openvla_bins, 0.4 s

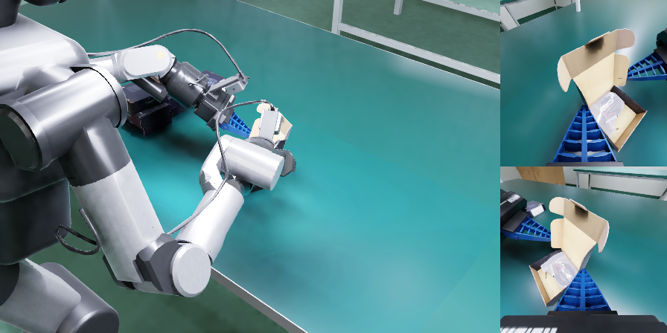R 53 -7 1347, 21 -1 98, 97 14 -21, 0. L 0 -76 1434, 80 57 19, -23 59 -78, 0. Camera 878, 0 -80 -60

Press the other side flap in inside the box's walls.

128 127 130 127 129 128 0 129 129 126 128 128 128 0
